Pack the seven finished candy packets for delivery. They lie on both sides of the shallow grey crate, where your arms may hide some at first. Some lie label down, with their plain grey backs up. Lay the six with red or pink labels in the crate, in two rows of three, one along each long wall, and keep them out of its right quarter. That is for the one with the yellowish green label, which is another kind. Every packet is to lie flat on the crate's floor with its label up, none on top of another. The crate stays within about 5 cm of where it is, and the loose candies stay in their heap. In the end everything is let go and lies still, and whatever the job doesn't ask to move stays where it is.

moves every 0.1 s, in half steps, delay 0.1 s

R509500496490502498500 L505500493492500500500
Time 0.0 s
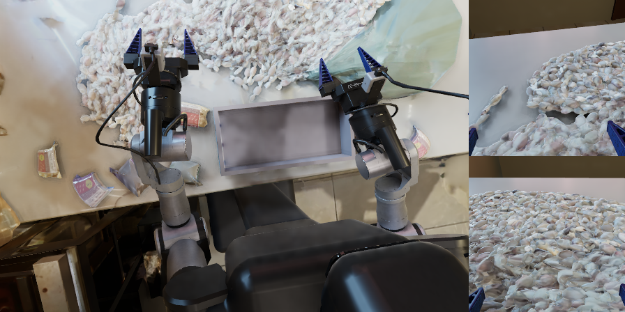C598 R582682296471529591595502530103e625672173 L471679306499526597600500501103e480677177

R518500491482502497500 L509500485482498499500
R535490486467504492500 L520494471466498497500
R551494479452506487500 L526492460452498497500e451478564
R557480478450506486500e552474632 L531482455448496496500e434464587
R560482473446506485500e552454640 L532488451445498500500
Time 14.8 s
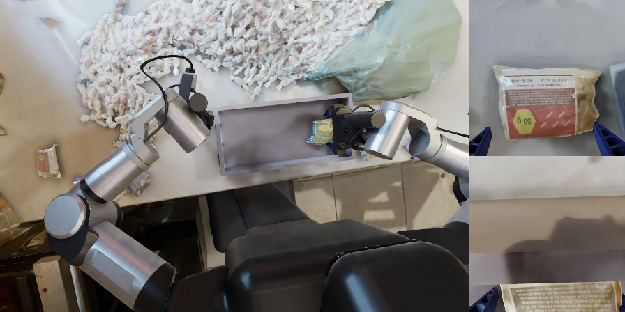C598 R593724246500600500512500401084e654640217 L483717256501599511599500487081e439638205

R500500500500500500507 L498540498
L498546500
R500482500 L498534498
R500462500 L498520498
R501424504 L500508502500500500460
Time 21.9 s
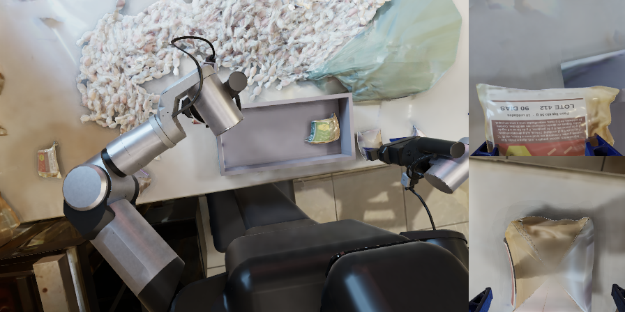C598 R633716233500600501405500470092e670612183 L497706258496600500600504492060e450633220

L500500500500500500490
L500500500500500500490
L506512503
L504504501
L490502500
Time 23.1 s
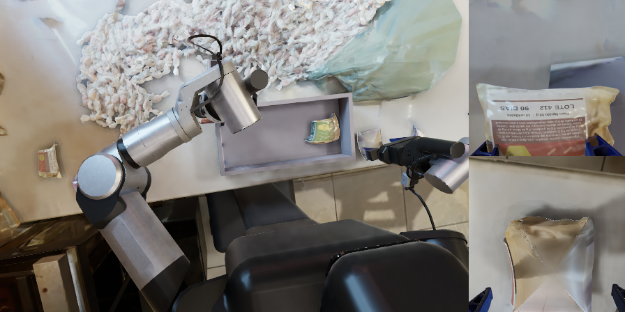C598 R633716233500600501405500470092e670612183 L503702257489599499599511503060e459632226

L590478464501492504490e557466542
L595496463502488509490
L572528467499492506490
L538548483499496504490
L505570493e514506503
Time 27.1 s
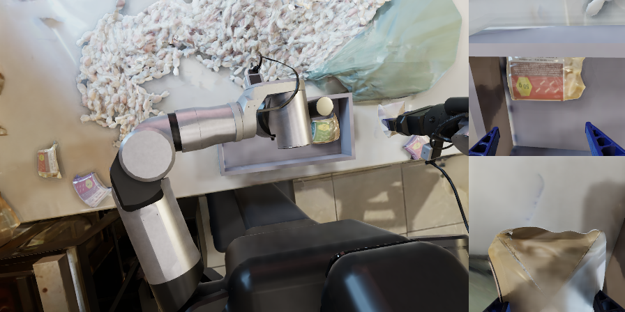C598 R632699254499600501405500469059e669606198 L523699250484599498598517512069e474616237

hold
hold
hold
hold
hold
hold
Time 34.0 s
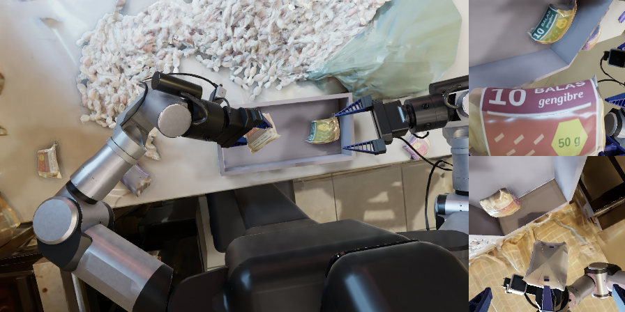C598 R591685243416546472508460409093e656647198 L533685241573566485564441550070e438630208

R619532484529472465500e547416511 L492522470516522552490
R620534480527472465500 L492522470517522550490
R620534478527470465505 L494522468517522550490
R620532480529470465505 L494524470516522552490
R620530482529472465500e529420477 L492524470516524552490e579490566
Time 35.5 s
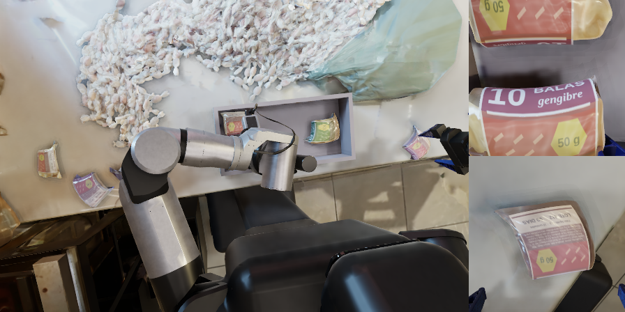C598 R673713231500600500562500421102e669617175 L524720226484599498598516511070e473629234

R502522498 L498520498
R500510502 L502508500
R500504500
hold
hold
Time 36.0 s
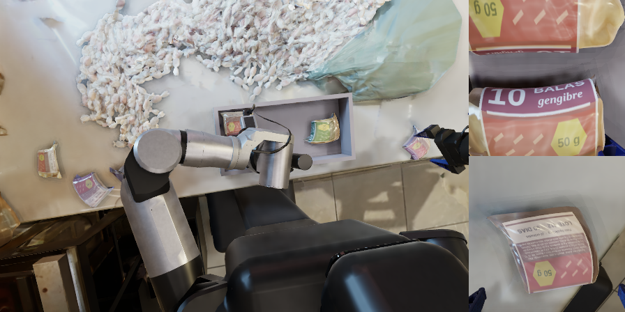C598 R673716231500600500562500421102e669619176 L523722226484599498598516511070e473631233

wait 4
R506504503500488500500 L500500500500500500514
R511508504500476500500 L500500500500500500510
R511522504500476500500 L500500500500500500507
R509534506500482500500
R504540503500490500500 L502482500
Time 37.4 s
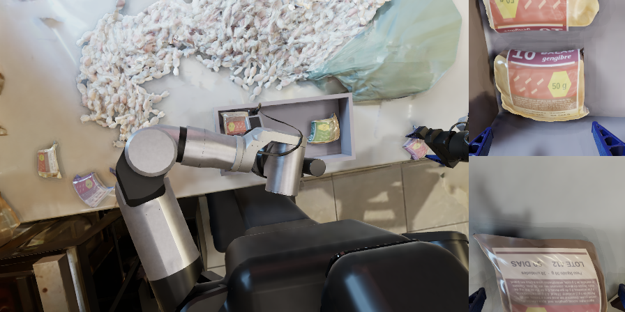C598 R675727232500600500575500433095e668625179 L524706226485599498598515513080e470623234

R500500500500500500460 L412474481501482496500
R500500500500500500460 L388498476503476494500
R500500502500500500460 L374512466501476494505
R500500500500500500460 L374512466501476494505
R500500500500500500460 L374512466501474496505
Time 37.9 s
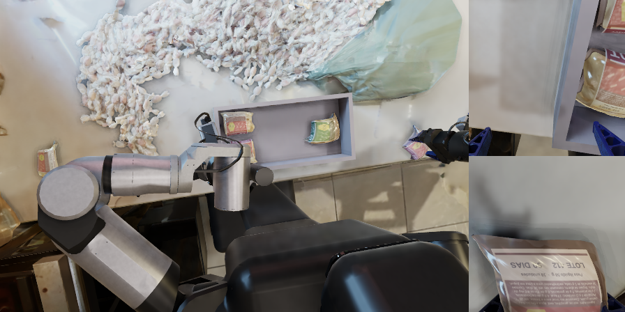C598 R675727232500600500575500433064e668625179 L499702221490600499595510531083e444614218

L374514466501474496500
R500476500 L374514466501474494500
R500454500 L374512468501474494500
R483424503 L372512469501472496500
R463406503 L370514467501470496500
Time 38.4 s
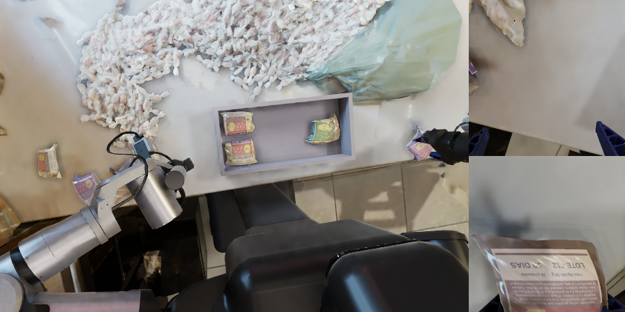C598 R674721232500600500574500433064e668621178 L466705214497600499586503551086e425599184

R436406504 L377518470501474496506
R420414503 L387520472500476498506
R435438502e500490490 L426532482500484500500
R459458502e499498496 L461544489500490500500
R482480501 L489538496
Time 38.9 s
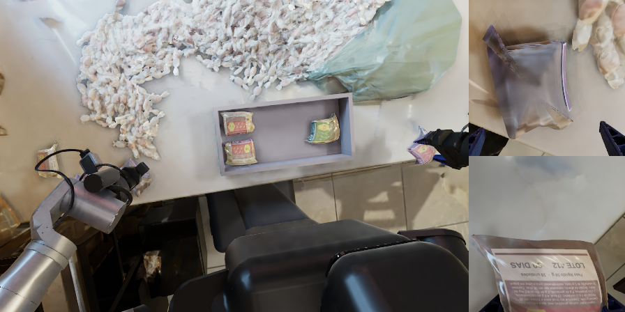C598 R659701232500600500574500433064e669612174 L442711208500600500575500566092e425590170

R494494501 L493526495
L498514498
L498504498
hold
hold
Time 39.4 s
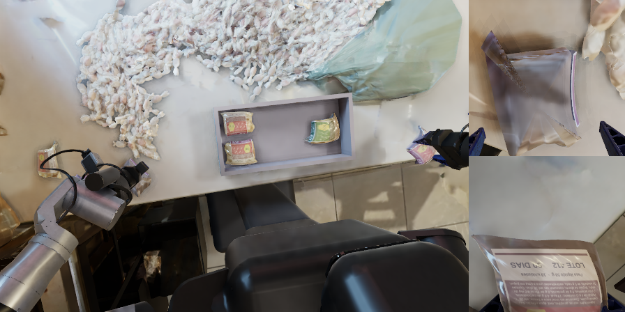C598 R658699232500600500575500433064e669612175 L441716208501600500574499567092e424593172

R484498501500496500490
R465498499500490502490
R426498502500478502490
R396498502502470502490
R377498503501464504490
R372498500501462504490
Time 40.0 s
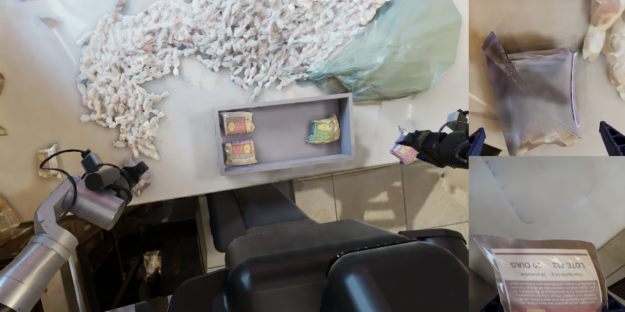C598 R640699232498600500584502446064e670611180 L441716208500600500574499567092e424593172

R371498502501462504490
R374498500499462504490
R378498499500462502490e476578601
R365496503504460503490e458650600
R342494504503454505490e428656621
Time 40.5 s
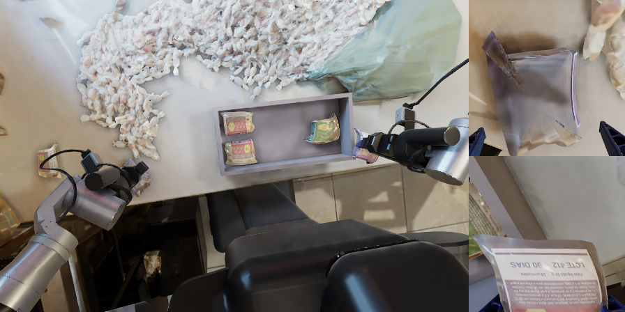C598 R610699232496600499596504473064e666612205 L441716208500600500574500567092e424593172

R348494505503454505490e404614630
R371500506503462505490
R385506502501468504490
R416530500502476502460
R443552499502484500460e453512534
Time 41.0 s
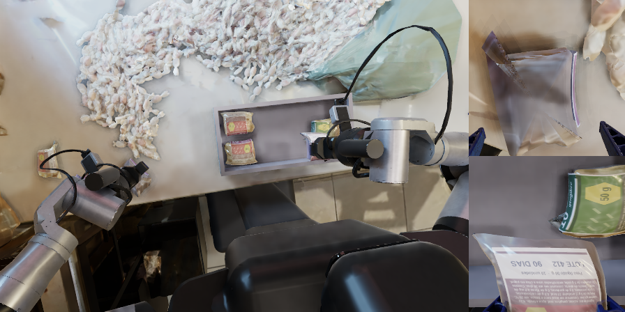C598 R576700233491600499599509506059e644640230 L441716208500600500574499567092e424593172

R471574492498492500460e479506512
R489586496498498500460
R498576489
R500558492
R498536498
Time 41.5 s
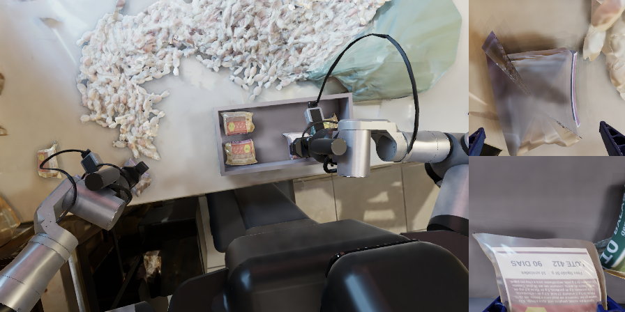C598 R569718232491600499599509511059e638645231 L441716208500600500574499567092e424593172

R500522498
R498510500
R500504498
hold
hold
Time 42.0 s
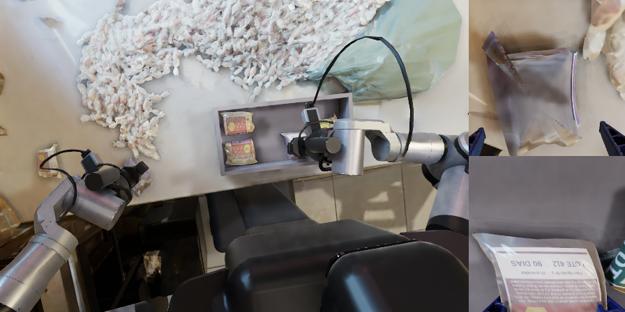C598 R569722232491600498599509511059e638647230 L441716208500600500574499567092e424594172

R500500500500500500514 L492516500500494500500
R500500500500500500510 L485530503500488500500
R500500500500500500507 L490538500500492500500
L496536499
R502480500 L503526496
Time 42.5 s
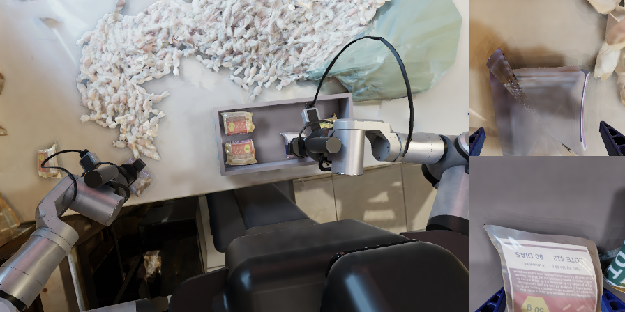C598 R569722232491600498599509511069e638646230 L438722209500600501571499571092e424597174

R504460501 L502516498
R507420507 L500508498500500500460
R509390506e509436538 L500504498500500500460
R504408511e507434538 L500502498500500500460
R504438511 L502502498500500500460
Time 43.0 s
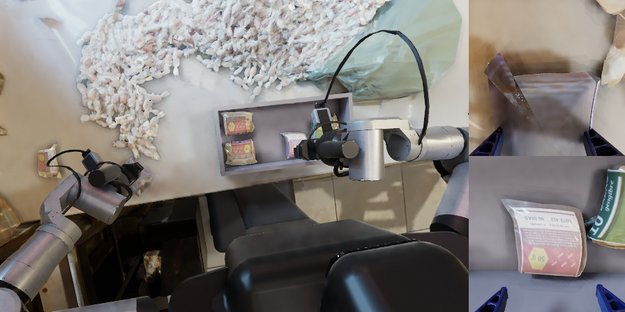C598 R571705231491600497599509511069e640639235 L438724208500600501571500571062e424599176

R503470505 L502502498500500500460
R501490506 L502502498500502500460
hold
hold
L502480500
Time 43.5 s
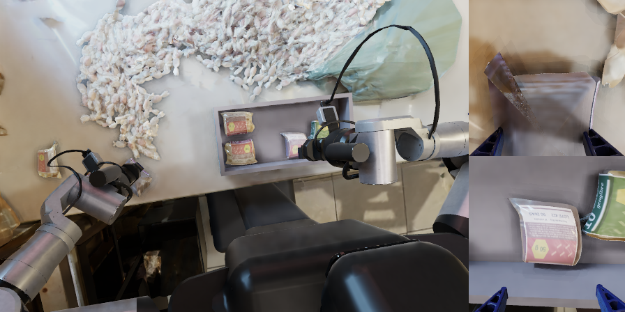C598 R571699232491600498599509511069e640634237 L438725208500600501571500571061e424598175

L500458500
Re500476510 L517430509
Re502472513 L536412513
L565412521
L581422522
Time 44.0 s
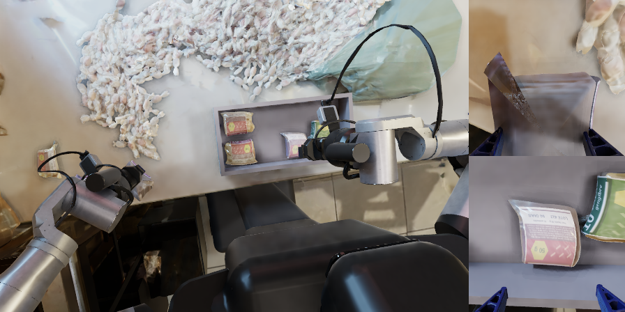C598 R571699232491600498599509511069e640631238 L446708209499600500570501571061e425591170

L568444517
L542464512
Re498480508 L517482507
Re500482508 L505494505
hold
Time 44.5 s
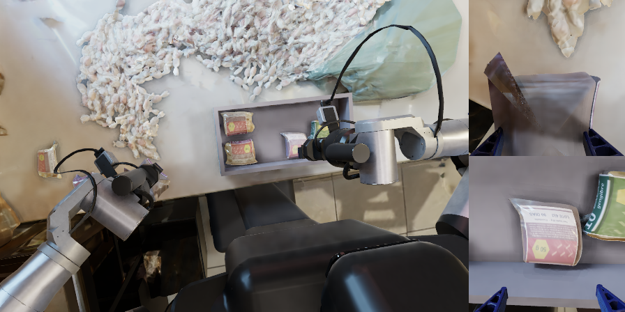C598 R571699232491600498599509511069e641629239 L456699211500600500571500570061e426588170

hold
hold
R497496504495504503500 L510492512501502494490
R494490511490510508500 L523488521505504487490
R486478530480522519504 L548476548513510474490
R482470539471530525500 L568466562517514463490
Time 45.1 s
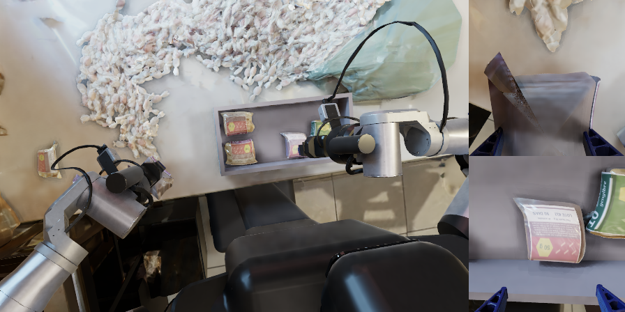C598 R570697233486599492599515506069e643628238 L461698214509600502573492568061e426588170

R482466552468536528506 L575458576520516459490
R480464551464538530505 L579458578520516457490
R482464553464538530506 L582458581521518455490
R482464553464538530500 L581458579521518455490
R482464552464538528506 L580458581521516455490
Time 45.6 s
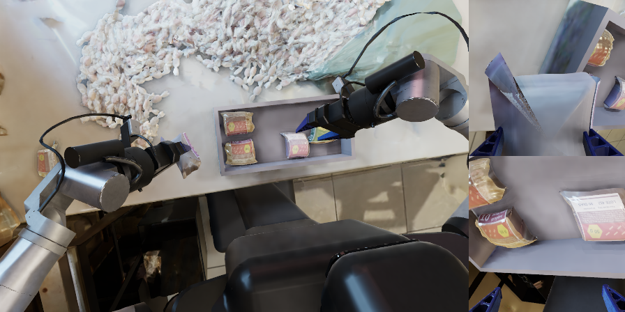C598 R564688243455584470588536468078e649627232 L483687232550586513572451550061e425591175

R478464551464538530505 L579458578519516455490
R480464551464536530506 L579460576519516455490
R482466550464536530500 L581460575519516455490
R480464549464536530506 L581460575519518455490
R480464549462536529505 L581458575519518455490e526606568
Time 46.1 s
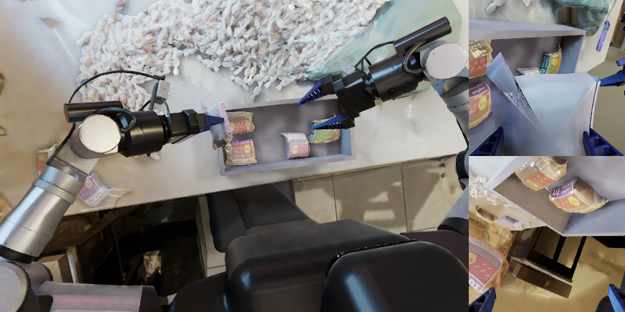C598 R559677255424555466560539430088e649634229 L507675252583553515549417526061e427606191

R480464549462536529506 L579458576519516453490e542616569
R482466550464536530500 L579458578519516453490
R482464550464536530506 L575460576517516456490
R480464549462536529500 L572458573516514458490
R481466547464534528506 L549470554512508470490e587566555
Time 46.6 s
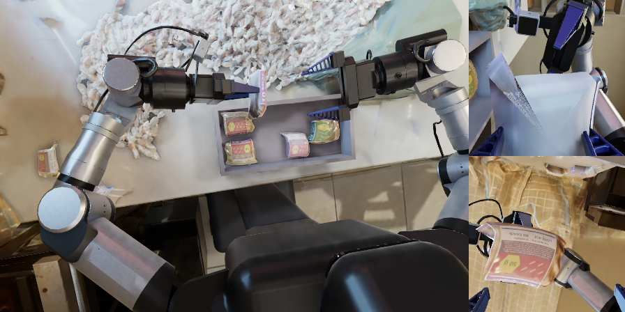C598 R554667268404520481523521405097e647643225 L529664270599512503512401505061e441632211

R483468544466532528500 L527484538508504481490e567544533
R488476530476522520500e492534470 L508490522504500491490
R490486519486514511500 L502498509
R496490511495508507500 L497498504
R498496502
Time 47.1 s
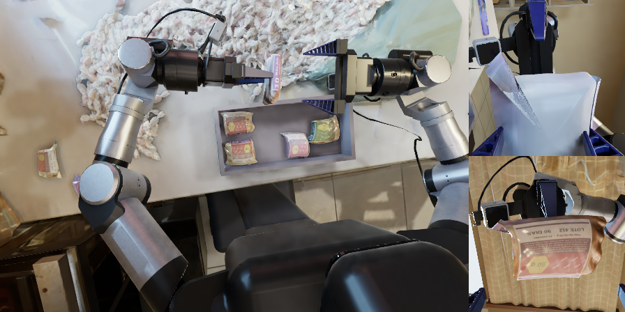C598 R551661276400500499501501400102e645651218 L535661276600500500500400500061e453640219

hold
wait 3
R485500501
R474500499
R446500494
R426500494
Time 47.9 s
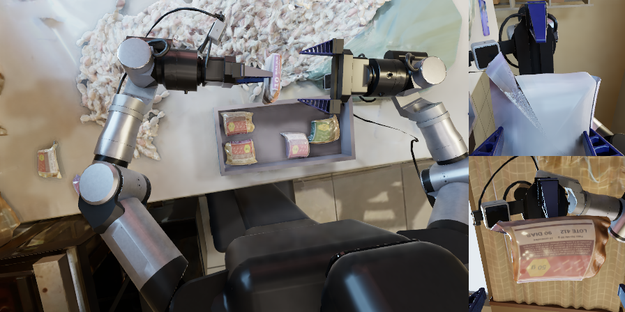C598 R546660276400500501499500400102e643652219 L535660276600500500500400500061e453640219

R424498492
R432500495
R452500497
R468500496 Le503512494
R486502497500500498460 Le503512494
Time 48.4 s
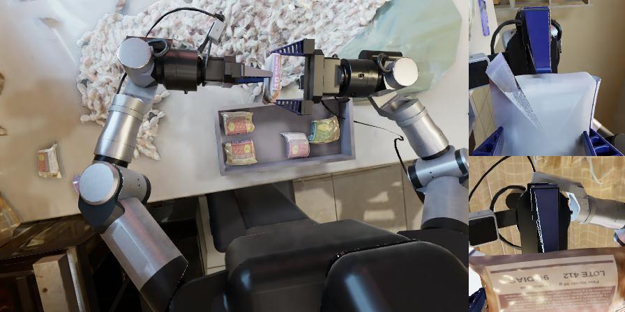C598 R531660276400499500500500400102e637655222 L534660276600500500500400500061e453640219

R494502497500500500460
R500502500500500500460
R500502500500500500460
R500502500500500500460
R500502500500500498460
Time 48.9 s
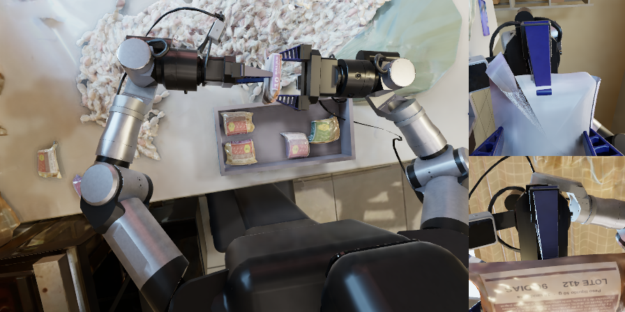C598 R530660275400499500500500400079e637655222 L535660276600500500500400500061e454641218

L500500500500500500530
L500500500500500500530
L500502500500500500524
L500502498500500500505
hold
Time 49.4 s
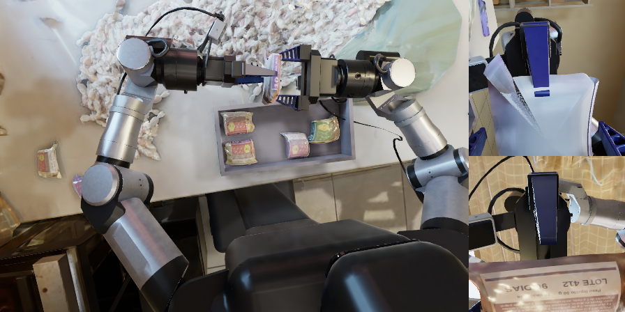C598 R530660275400500500500500400079e637655222 L535660276600499500499400500090e454642218

hold
hold
L479500502
L461500501
R502506492505494497490 L425502498499498504500
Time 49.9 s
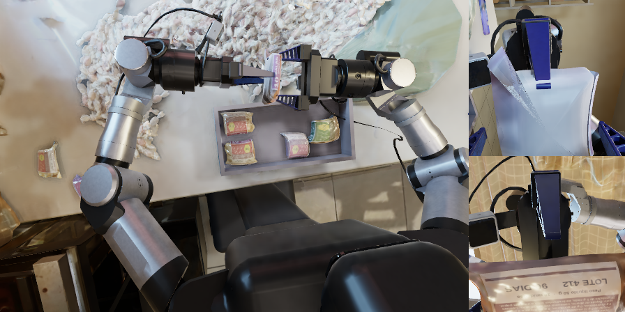C598 R530660275400500500500500400079e637654223 L532661276600500500500400500090e453641217

R503510484510488492490 L400504493497498504500
R509522473522478480490 L392516477493492515500
R513532462532470472490 L400530458489488526500
R516534458534466470490 L406538437488488532500
R517536454537464468490 L412542428485486536500e421458401
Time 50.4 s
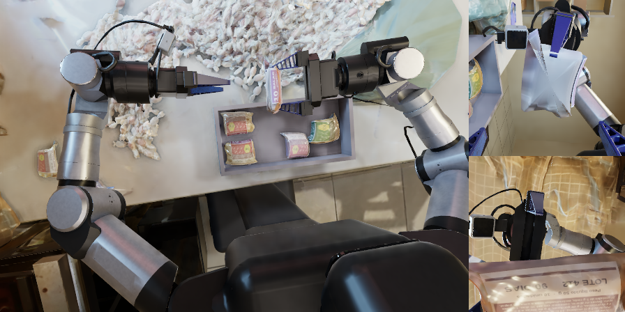C598 R532666268403518483520517403079e638648228 L506665270599515507514401506090e440634207

R517536456537462468490 L412544426483486535500e435450404
R515534454537462468490e490466533 L412538428485486534500
R515534454537464468490 L412540428485486536505
R515532452535462468490 L412542428485488536505
R515534452535462468490 L412542430483488535500
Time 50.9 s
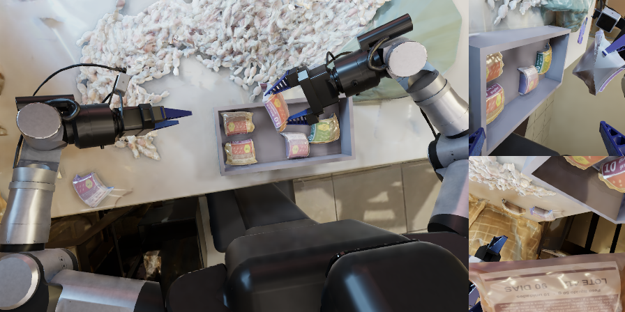C598 R536677256423554466558535426079e637638237 L482676252586548515544413523093e425617185

R515534452537462468490 L410544430483486535500
R516534450537462468490 L408544427483484535500
R516532450537460468490 L408544425483484535500
R518534450537460468490 L410544426483486535500
R516534450535460468490 L410544426483486537500
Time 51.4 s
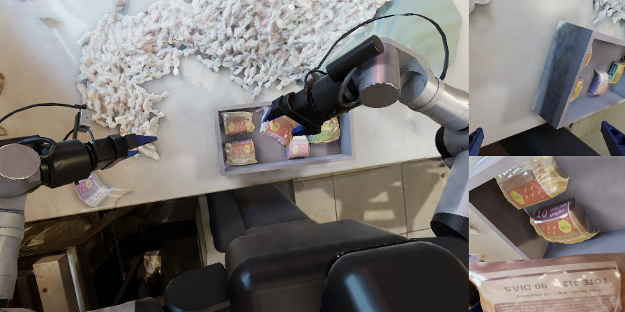C598 R542687244460587471590530467079e629629245 L454688232560578517567440544094e424596173

R516534450535462468490 L410542428483486535506
R514534450537462468490 L410540426483486535506
R515538452534462470490 L408542425483484535500
R515540456530464471490 L410542428483484535500
R510558467520474479490 L408542427483484535500
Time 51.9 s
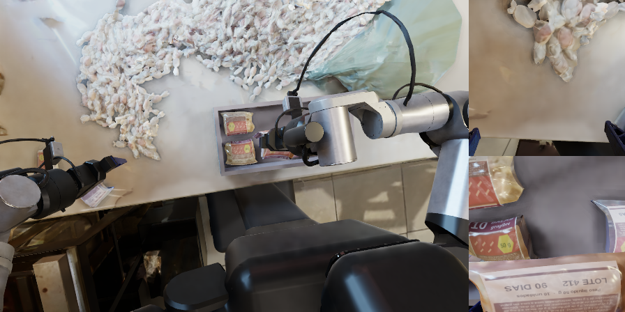C598 R546696234491599492600509501079e616626251 L431698216530595511574469559100e427585170

R507572475512484488490 L410540428485486536500
R507586483503494493490 L421542434486488530500e502496511
R503594486 L436542443487488524500e496510509
R503580493 L460546466493492517500
R503562493 L487550485497498506500
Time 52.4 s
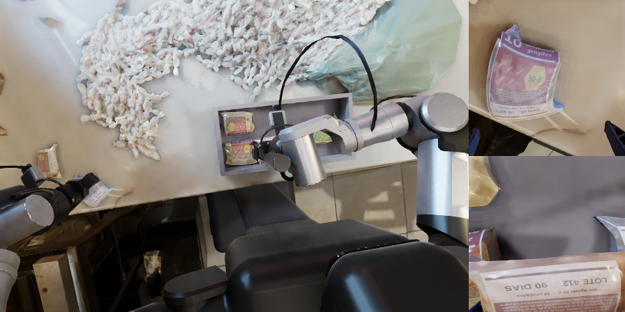C598 R547716230500600500599500512079e607634250 L410709200502600501571498570100e427584171

R501538496 L499536496
R501524494e500522490 L498522498
R498510498e500516492 L500510500
L502504498
hold
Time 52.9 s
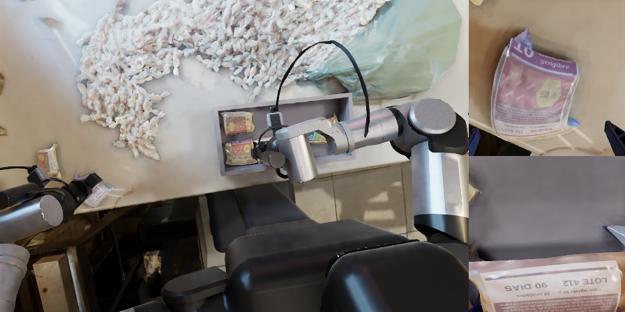C598 R547724229500600499599500511079e608639248 L409716199500600500571500570100e425591169

hold
hold
R498500500500500500514 L498504500500510500500
R498500500500500500508 L494506499500522500500
R500500500500500500505 L490516498500530500500
L488526500500536500500
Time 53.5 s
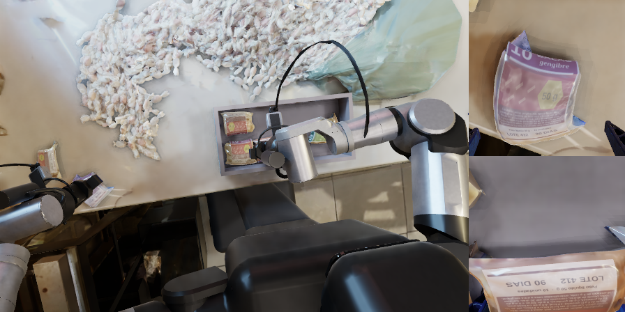C598 R547724229500600499599500511086e607639248 L407718198500600500581500559100e425593169

R500484500 L496538501500520500500
R500466500 L499544504
R500428502 L502534502
R502398502 L500520502
R520402510 L500508502500500500460
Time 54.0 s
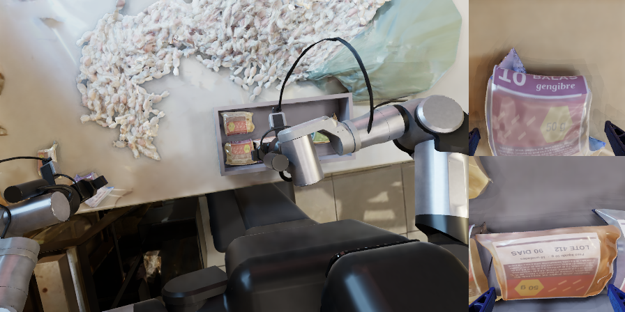C598 R547713229501600499599499511086e609635249 L407726199500600500586500551100e423601167

R542418512 L500502500500500500460
R577448513 L500500500500500500460
R601470517 L500500500500500500460
R617486514500500500506 L500502500500500500460
R619488515500500500506 L500502500500500500460
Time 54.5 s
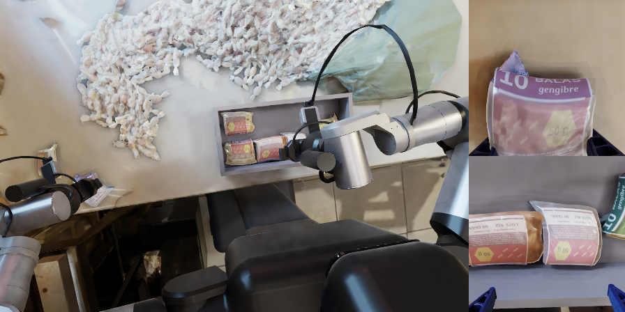C598 R566698233500600500599500512087e627622247 L407727199500600500586500551063e423602167

R622490513500502500506 L500502500500500500460
R622490513
R624492514 L500478500
R623492516 L500456500
R623490516500502500506 L517428507
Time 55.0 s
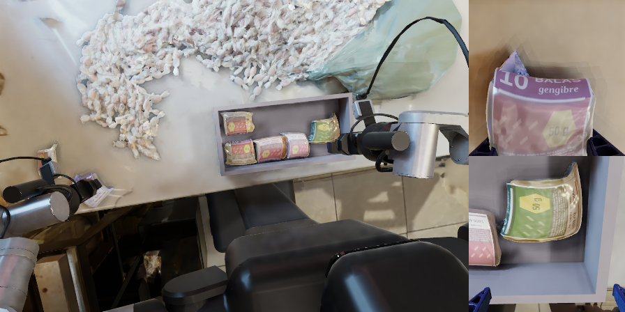C598 R598695237500600500599500513094e656606227 L407724199500600500586500552063e424599168

R625490516500502498506 L538410513
R621492517500504498506 L563410522
R615494514 L581418526
R586496510 L569442523
R556498507 L543462519
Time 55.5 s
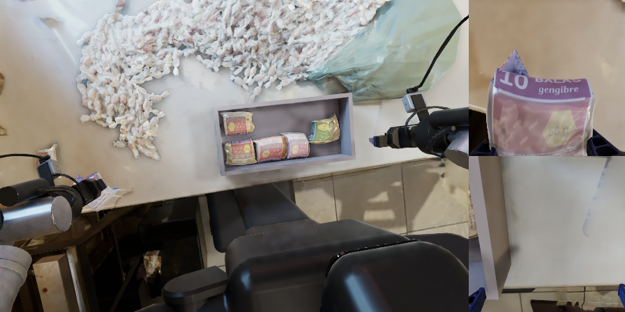C598 R627693241500600500599500513102e664588206 L419703203499600500585501552063e431577173

R524498503 L521484506
R508500500 L507494505
hold
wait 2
L514498511
L526498521500504498490
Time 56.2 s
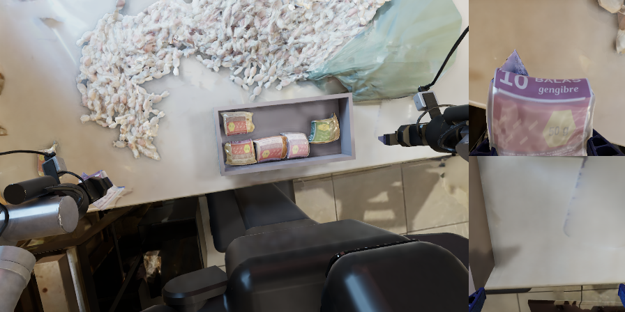C598 R632693242500600500599500512102e664585203 L423699205500600500586500552063e433574174

L557500544500508498490
L580502562500508498490
L597500576503512496490
L589498564501510496490
L562496549503508496490
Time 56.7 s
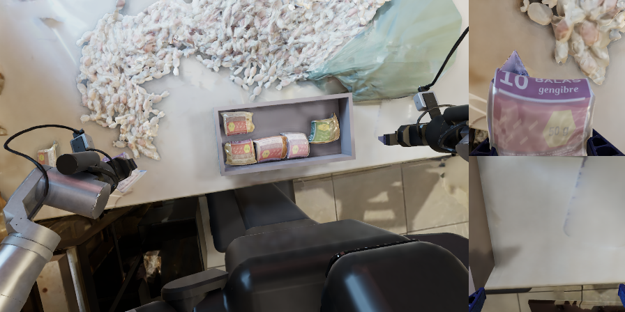C598 R632693242500600500599500512102e664585203 L440699218500600499589500546063e428585175

L573496567505508497490
L592496581505510497490e500640561
L604496583503512496490
L601496580502512498490
L602496573503512496490
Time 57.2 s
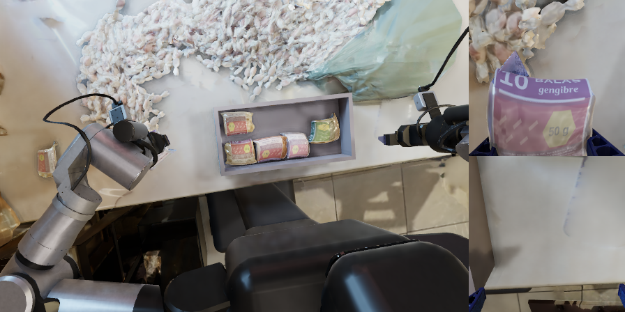C598 R632693242500600500599500512102e664585203 L461699235502600500592498539063e426622182

L604496563503512496490
L607496549500512498490
L608498541500512498490e552510589
L610498531502512498490e553498584
L612498524500512498490
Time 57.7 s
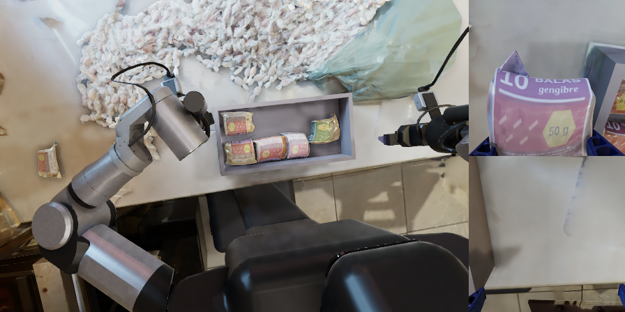C598 R632693242500600500599500512102e664585203 L489699249505600501595495530063e439633207

L618498513500514498490
L619498507502514498490
L620498499500514498490e575490565
L621500495500512498490e578478562
L613504497502512498490
